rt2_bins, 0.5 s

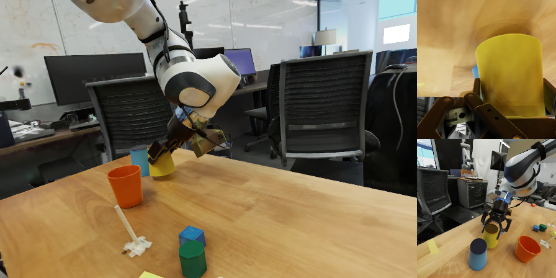R 616 192 60, -28 67 -69, -94 -35 4, 69. Camera 299 -441 291, 60 75 -27, 75 -65 -12

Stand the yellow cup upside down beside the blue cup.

0 128 128 117 128 128 128 174
